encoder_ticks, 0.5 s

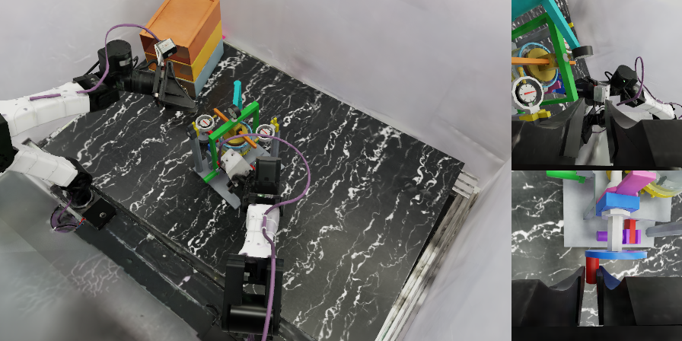R joints 32 78 44 -15 -25 -46, 267 -84 108, 29 67 -68, 95 -15 27, 15. L joints -8 65 46 10 48 -61, 294 111 298, 54 -84 -11, -27 -29 92, 26. Camera -167 -423 1105, 42 31 -85, 60 -80 1
2414,2933,2552,1880,1763,1524,15,1954,2792,2574,2157,2595,1357,26

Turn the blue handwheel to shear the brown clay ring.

2401,2929,2634,1787,1752,1517,8,1954,2792,2574,2157,2595,1357,26
